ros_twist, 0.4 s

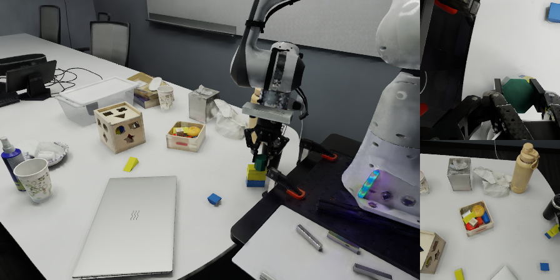R 301 -8 115, -9 31 -95, 98 22 -2, 37. Camera -13 594 599, 56 -64 -53, -75 -67 1

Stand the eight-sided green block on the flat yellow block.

twist: {linear: {x: 0.003, y: -0.001, z: -0.001}, angular: {x: 0.01, y: -0.01, z: 0.01}}
gripper: {position: 0.000}
